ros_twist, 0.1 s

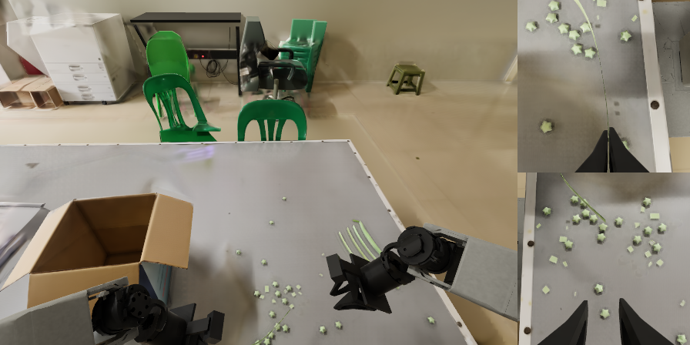R 413 -115 143, -1 55 -84, 100 1 -1, 26. L 334 161 90, -2 -52 -85, -100 3 1, 2. Base. Camera 157 57 693, 78 0 -63, 0 -100 1

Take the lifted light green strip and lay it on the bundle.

right_twist: {linear: {x: -0.042, y: 0.054, z: 0.025}, angular: {x: -0.01, y: 0.03, z: 0.18}}
right_gripper: {position: 0.026}
left_twist: {linear: {x: -0.039, y: -0.140, z: -0.030}, angular: {x: -0.09, y: 0.32, z: -0.34}}
left_gripper: {position: 0.000}
cmd_vel: {linear: {x: 0.000, y: 0.000}, angular: {z: 0.00}}
